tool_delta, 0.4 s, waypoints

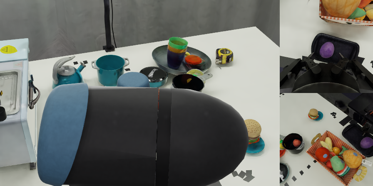R -16 817 719, 0 100 0, 88 1 48, 85. Camera 915, 0 61 79, 100 0 0

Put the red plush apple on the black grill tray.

R545519409500500453501
